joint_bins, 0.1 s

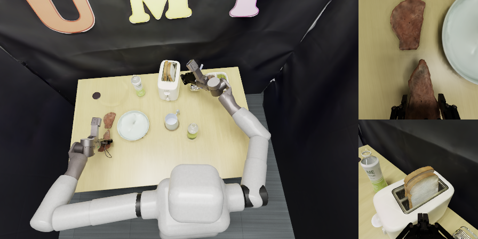R joints 71 25 -70 -61 59 28 16, 688 -22 220, 62 63 -47, 72 -70 0, 0. L joints -33 98 57 -107 -93 43 4, 370 473 64, 38 -5 -92, -12 -99 0, 53. Camera 29 38 1234, 35 -2 -94, -8 -100 -1

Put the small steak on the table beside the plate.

128 128 128 128 128 128 128 0 130 126 131 131 131 123 128 45
